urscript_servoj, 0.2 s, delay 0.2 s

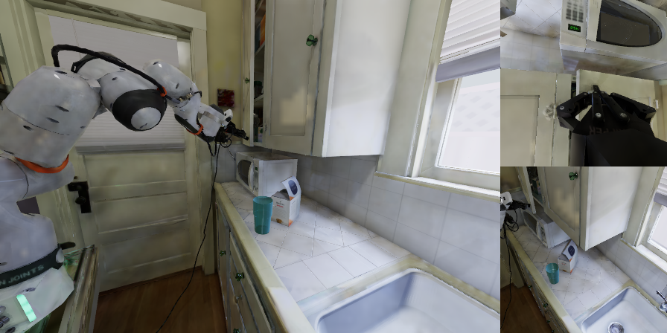R joints -38 43 72 -88 -107 138 78, 832 178 398, 90 -6 -44, 7 100 -1, 0. Camera 216 -617 415, 62 76 -19, 78 -63 1
servoj([-0.6638, 0.7580, 1.2573, -1.5429, -1.8664, 2.4078, 1.3555])
rq_move(254)

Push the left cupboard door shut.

servoj([-0.5238, 0.8970, 1.1911, -1.3236, -1.9264, 2.4344, 1.2864])
